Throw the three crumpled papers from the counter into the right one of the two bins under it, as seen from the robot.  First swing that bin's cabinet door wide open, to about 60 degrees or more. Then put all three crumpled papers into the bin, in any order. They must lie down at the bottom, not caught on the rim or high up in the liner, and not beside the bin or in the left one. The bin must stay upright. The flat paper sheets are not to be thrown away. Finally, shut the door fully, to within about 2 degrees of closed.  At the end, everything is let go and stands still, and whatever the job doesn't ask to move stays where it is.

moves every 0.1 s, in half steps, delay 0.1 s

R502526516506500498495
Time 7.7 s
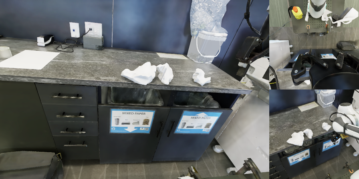C532 R594536335497599486400496492087e604444228

R506550532512498497495
R509574546516498496500
R511564539513496495500
R512568541514496497500
R514568546516496496500
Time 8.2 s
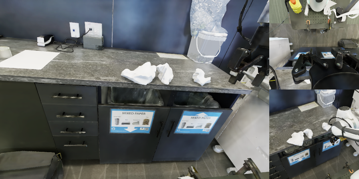C532 R594546341498600492400497491083e604443231

R517576554518496497500
R516560541514496497500
R519564542514496497491
R521568548516494498491
R521576554519494499493
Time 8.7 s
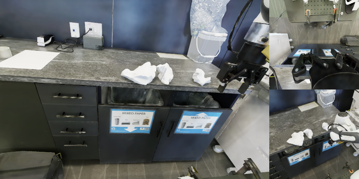C532 R595560350499600504401500490074e603441241

R521562541514496499500
R521566541514494499495
R519568548516494498495
R519578553517494500500
R518564540513494499500
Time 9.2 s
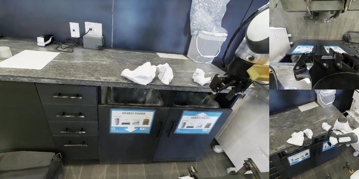C532 R596571357499599513401500488069e602440252

R517568543513492499500
R515572548513492501500
R512580553516492502500
R510566541511494502500
R506570543511492502491
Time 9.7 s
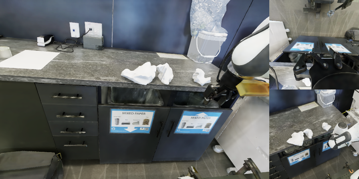C532 R598584364497598521401500485069e601441269

R503572551513490501491
R502578559515488500494
R501566553510490498500
R500576556510488498500e517550620
R502582559511488500500
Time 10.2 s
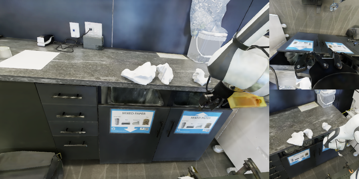C532 R597595370494596527402500481060e600446287

R504590565513488501500
R503574557510490505500e608574610
R499580558509492507492
R495580560511490506492
R491584564512488504494
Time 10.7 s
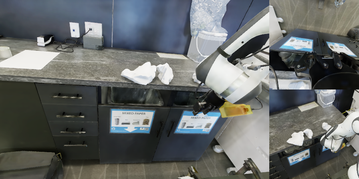C532 R598610378491594532404500473052e614459306

R491568553510490505500
R489572554510488505500
R488574558512486504500
R490580562514486503500
R492566550511490502500
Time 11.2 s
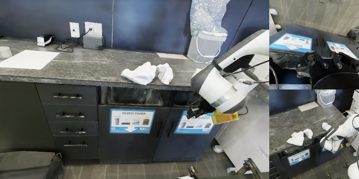C532 R595622384486593535406499466052e625473316

R494572550510488503492
R495576553511486502492
R498580556511486500494
R504568548511488500500e525586531
R504566543510490498500
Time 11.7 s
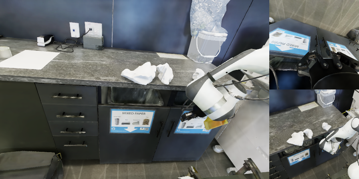C532 R592635391481591537409497459044e632488323

R503556540508492499500
R502548538508494499500
R501540536508494499500
R502534532507492497500
R505530528507494497500
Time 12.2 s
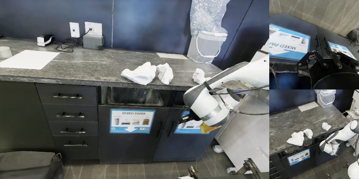C532 R591644395477589539411497455044e634499326

R505526524506494498500
R504524522505494496500
R506522521505494496500
R505522519505494496500
R505518517505494496500
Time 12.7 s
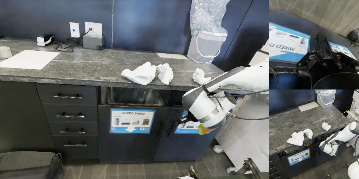C532 R591647397476589540411497454044e635503327

R504514516505494496500
R505508513503496497500
R506504510503496497500
R506504510503496497500
R506502509503496497500
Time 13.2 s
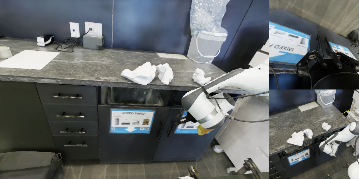C532 R591648398476588540412498453044e635505327

R505504507
R503504503
hold
hold
hold
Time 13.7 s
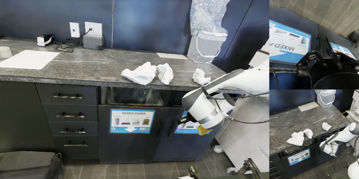C532 R592649399477588541412499452044e635506328

hold
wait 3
R492520514
R482542526500496500500
R477548528
R475548525
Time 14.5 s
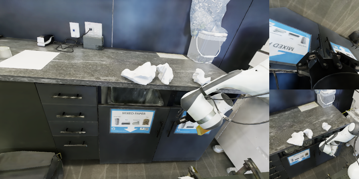C532 R590652401477588541413500451044e634508329

R478544521
R483538522499496503500
R488530518
R491524514
R491518510
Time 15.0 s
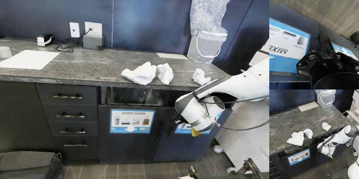C532 R588658404477588542413501450044e630515331

R492514507497496503500
R493510503497496503500
R492508501495496504500
R494506500495496504460
R494506500494496502460
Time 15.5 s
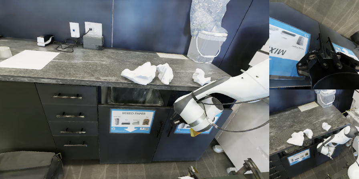C532 R587659405477588542414501450035e629516332

R496504500496496501460
R495504498497498503470
R495502498497498503481
R497500497497498503487
R497500497497498503487
